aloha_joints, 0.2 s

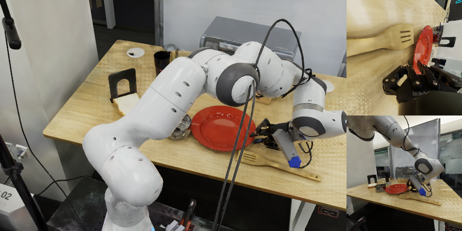R joints -28 50 -17 -89 54 96 -61, 534 -245 29, 12 76 -64, 9 63 77, 28. Camera -472 -346 1034, 67 29 -68, 40 -92 0
[-0.481, 0.879, -0.289, -1.552, 0.942, 1.670, -1.067, 0.32]

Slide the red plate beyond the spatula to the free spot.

[-0.457, 0.838, -0.292, -1.621, 0.948, 1.701, -1.075, 0.32]
